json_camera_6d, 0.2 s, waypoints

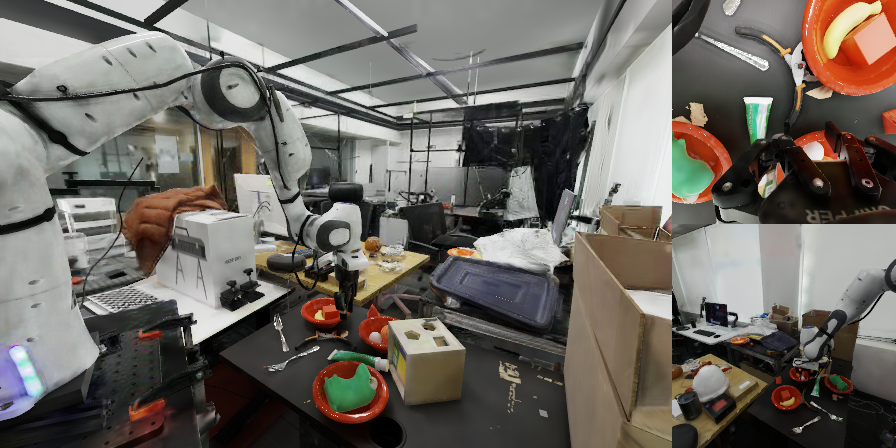R 33 279 847, -1 98 20, 42 -17 89, 46. Camera 548, 0 -98 -20
{"arm": {"position": [0.033, 0.279, 0.847], "rotation": [-0.908, -0.090, 0.410, 0.420, -0.174, 0.891], "gripper": 0.046}}

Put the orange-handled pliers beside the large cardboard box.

{"arm": {"position": [0.024, 0.278, 0.853], "rotation": [-0.876, -0.094, 0.473, 0.482, -0.171, 0.859], "gripper": 0.042}}
